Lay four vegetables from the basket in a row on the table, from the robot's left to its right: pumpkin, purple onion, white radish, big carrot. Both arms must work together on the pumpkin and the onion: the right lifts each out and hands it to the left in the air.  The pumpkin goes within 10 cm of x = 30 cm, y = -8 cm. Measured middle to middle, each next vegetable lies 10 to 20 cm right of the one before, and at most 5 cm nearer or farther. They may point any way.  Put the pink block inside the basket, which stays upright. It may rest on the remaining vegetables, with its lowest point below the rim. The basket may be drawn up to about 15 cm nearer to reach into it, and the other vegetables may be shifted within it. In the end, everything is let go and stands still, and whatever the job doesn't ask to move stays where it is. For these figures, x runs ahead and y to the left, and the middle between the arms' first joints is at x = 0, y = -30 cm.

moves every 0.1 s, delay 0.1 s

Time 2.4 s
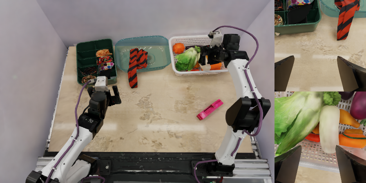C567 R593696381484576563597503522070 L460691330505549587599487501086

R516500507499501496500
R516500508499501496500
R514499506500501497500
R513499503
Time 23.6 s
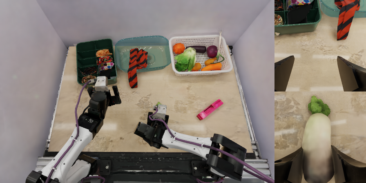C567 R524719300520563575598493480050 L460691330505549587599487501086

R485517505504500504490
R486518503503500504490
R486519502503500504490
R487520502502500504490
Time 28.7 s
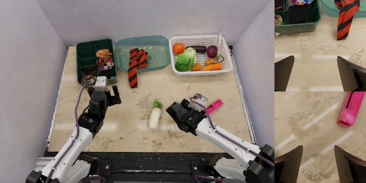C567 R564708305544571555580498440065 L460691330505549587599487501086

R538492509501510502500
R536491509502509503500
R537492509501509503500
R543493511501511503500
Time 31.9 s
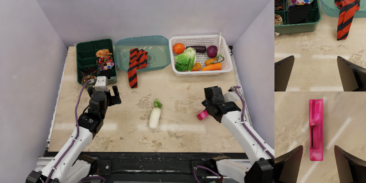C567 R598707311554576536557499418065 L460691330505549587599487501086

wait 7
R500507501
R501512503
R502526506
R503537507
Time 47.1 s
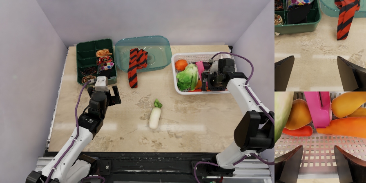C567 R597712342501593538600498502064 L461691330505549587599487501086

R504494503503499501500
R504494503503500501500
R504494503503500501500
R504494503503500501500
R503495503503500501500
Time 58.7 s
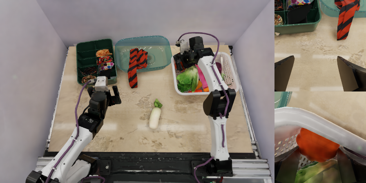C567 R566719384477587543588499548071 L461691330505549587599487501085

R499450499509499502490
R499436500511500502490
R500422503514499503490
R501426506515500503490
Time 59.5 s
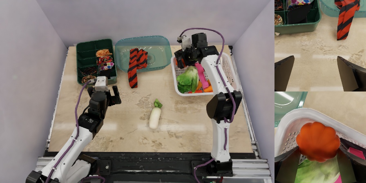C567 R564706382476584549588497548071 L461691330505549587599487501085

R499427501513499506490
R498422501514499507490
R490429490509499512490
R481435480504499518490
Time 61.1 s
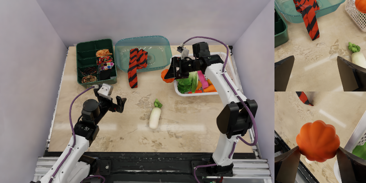C567 R537692350428566521569567528071 L473686324549530582587483454085

R465452472497498531490 L527483486516529497500
R465452473498497531490 L527485485515529496500
R465453474498497532490 L527487485515529496500
R466453475498497532490 L526489484515529497500
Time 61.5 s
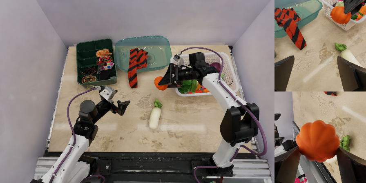C567 R527691338415550514552584514070 L480681322568518571573487433085

R468452476498498532490 L525489483515529497500
R471451479500498530490 L522488484514527497500
R478450486504498525490 L517490486512521498500
R483449491506497523490 L512491488510516498500
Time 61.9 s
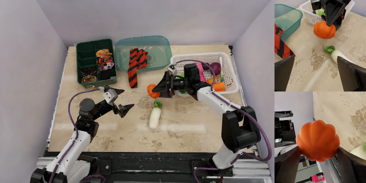C567 R517692328406532510532595499070 L487679319584509553554492416085

R487450494508498520490 L508492491508512499500
R489454492507498518490 L506494494506509499500
R491459492507498516490 L504497495504507500500
R492461494508498514490 L503497497504506500500
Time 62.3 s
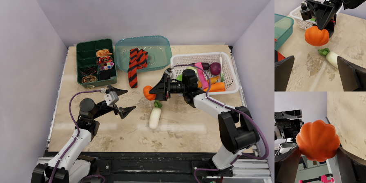C567 R512688324402518510518598493070 L490677316590504544544496410085

R496465497509498512490 L502497498504505500500
R497469498509498510490 L501497499503503500500
R498474498508499509490 L500497500503502500500
R497478497506499509490 L500497500
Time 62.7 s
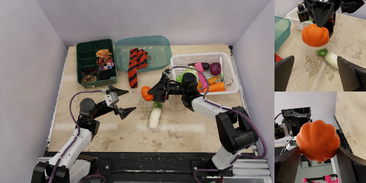C567 R509683322401510509509599492070 L491677315591503541542497409085

R496481496506499508490 L499498500
R498483500506499507490
R500484503507500505490
R502486506508501504490
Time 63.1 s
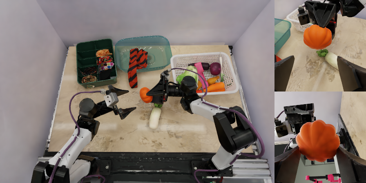C567 R508682320400505508504599491070 L491677315591502540540499409085

R502487506508501503490
R502488506508501503490
R502488506507501502490
R502489506507501502490
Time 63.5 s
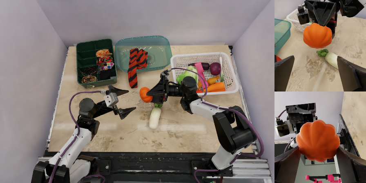C567 R508681320400504508503600492070 L491677315592502540540500408085

R501491505505500501490
R501491504505500501490
R501492504505500501490
R501494503504500501490
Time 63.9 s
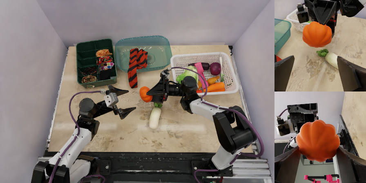C567 R507680320400503508502600495070 L491677315592502540540500408085

R501496502
R501497501
R502498501
R502499501
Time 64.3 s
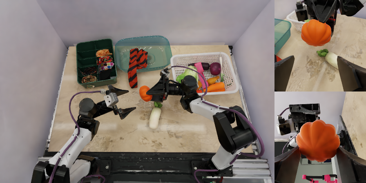C567 R507679320400502508502600498070 L491677315592502540540500408085

R501499501
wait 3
L507501502
L513502503
L527503505
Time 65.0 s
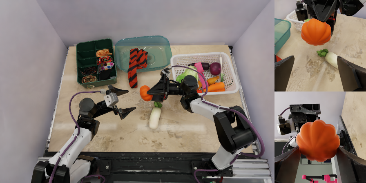C567 R508679321400502508502600498070 L491677316591503540540499409085

L537500507
L533496508
L527493512503498499500
L521492514503497499500
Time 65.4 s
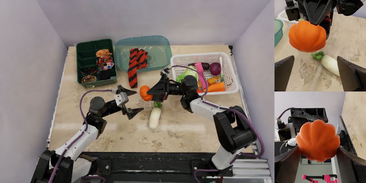C567 R508679321400502508502600498070 L501681316593505537537497407085

L520491515503497499500
L518492511503498499500
L516492508503498498500
L513492507503498498500
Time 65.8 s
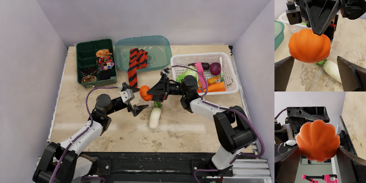C567 R508679321400502508501600498070 L506681319592505539540498408085

L513492506503499498500
L513491506503499498500
L512491505503500498500
L511491504
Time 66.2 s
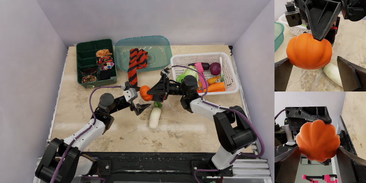C567 R508679321400502508501600498070 L509681321591505540540498408085

L511491504
L509491503
L508491502
L505492501
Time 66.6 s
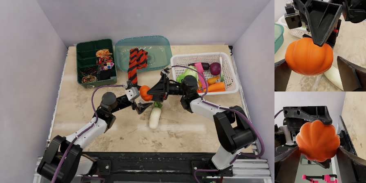C567 R508679321400502508501600498070 L511681322592505540540498408085

L505491500
L505491500
L505491500
L504492500
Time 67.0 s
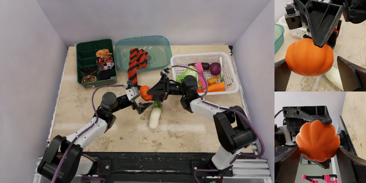C567 R508679321400502508501600498070 L511680322591504540540499408085

L503495500
L501497500500499500460
L500499500499499500460
L500500500499500500460
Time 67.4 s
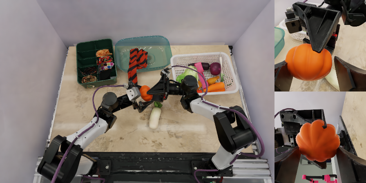C567 R508678321400501508501600499070 L512679322591503540540499408065

L500500500501500501460
R500502499497500499490 L499500500501500501460
R500502499496500499490 L499500500502500501460
R500502499496500499490 L499500500502500501460
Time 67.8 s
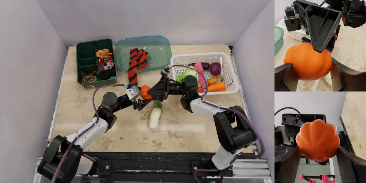C567 R508678321400501508501600501070 L512679322591503540540497409053

R500502499496500499490
R500502499496500499490
R500502499497500499490
R500502499497500499490
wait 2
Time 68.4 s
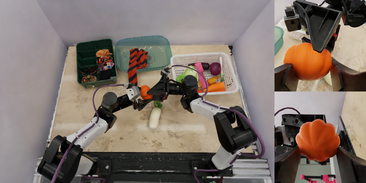C567 R508678321400501508501600500070 L512679322591503540540497409053

hold
R500501500499500500517
R500501500499500500517
R500501500499500500516
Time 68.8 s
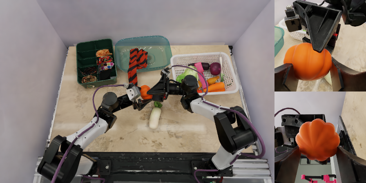C567 R508678321400502508502600497077 L512679323591503541541500409052

R500500500503500501500 L501499498497501499460
R500499500506500501500 L501499497495500498460
R500499500506500501500 L501500497495500498460
R500499500506500501500 L501500497495500498490
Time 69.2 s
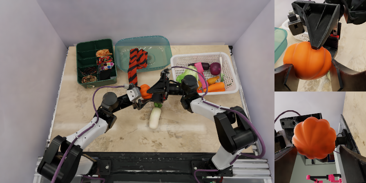C567 R508679321400503508502600492085 L512679323591503541541504409050

R507499500506500501500 L495501496495500498490
R514500499505500501500 L489502493496500499490
R528501499503500500500 L477505489496500502490
R542502500501501498500 L467510484496500506490
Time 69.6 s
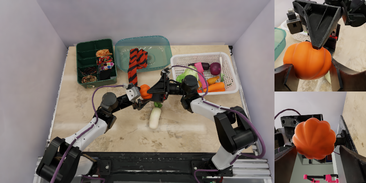C567 R509678320400501508501600497085 L511677322591502541541501409050

R545503499 L464514484495500508490
R545502503500502493490 L468523484493500513490
R543505505498503488490 L471534485491501518490
R538508506496503486492 L475540487489501520490
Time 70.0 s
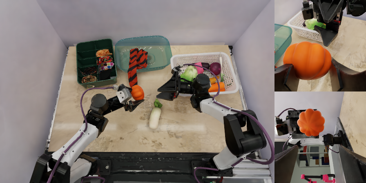C567 R522677323401504513504600500080 L501674319590506544543503410050

R539507512496505483500 L472541488488500523490
R539509515495506480500 L471537489488500525490
R530512509493504483500 L477527492491500520490
R533515509492507481500 L474527492492499521490
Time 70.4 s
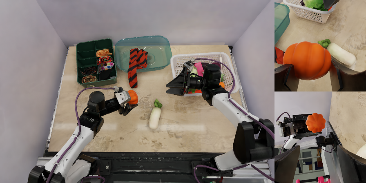C567 R533675329404518520519598503076 L494682316586527543544503410050

R536516509491508479500 L470531491491498523490
R530513508492507483500 L474527493492498520490
R535512512494508482500 L471525493492498521490
R537519513492509480500 L469526491492499523490
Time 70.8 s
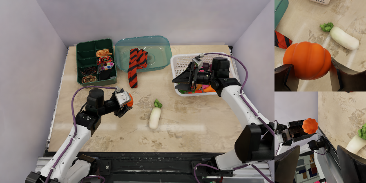C567 R542674334410533528535594500076 L487687314579544542544505411050

R530519510491507484500 L473522493493499519490
R535519514491508482500 L470524493492499521490
R537521514491509481500 L468527491491498523490
R531520512491508484500 L472524493492499519490
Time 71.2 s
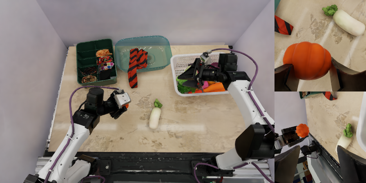C567 R550675339419548534550587497076 L481691313570559541545509411050

R536519514492509483500 L470526492491498521490
R539520515491510481500 L467528491490498523490
R532519513492508484500 L472524493491499520490
R537520515492509483500 L470524492491499521490
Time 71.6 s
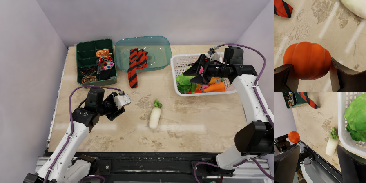C567 R559676345432561541563577491076 L473695311557572539545512412050

R539522514492510481500 L468525491490499523490
R533520512492509485500 L473521492491499519490
R538521514493510483500 L471522491490499521490
R541522515492511481500 L469523489490499522490
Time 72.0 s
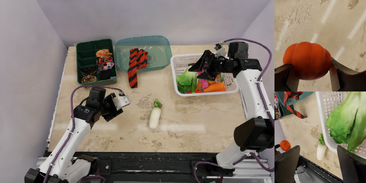C567 R567678350444570545573567486076 L467700310543582537545515412050

R535520513493509484500 L474519491491500519490
R539522515493510483500 L471521490490500521490
R541525514493511481500 L469521489490500523490
R536522512493509484500 L474518490491500520490
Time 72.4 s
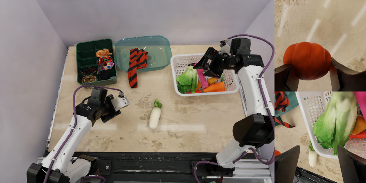C567 R577680355462579548582553478076 L458704308526591532545518413050

R540523515494510483500 L471523489490500521490
R543524515494511481500 L469527488490499522490
R538522512494510484500 L473526489490500519490
R541523514494511482500 L476534487490500517490
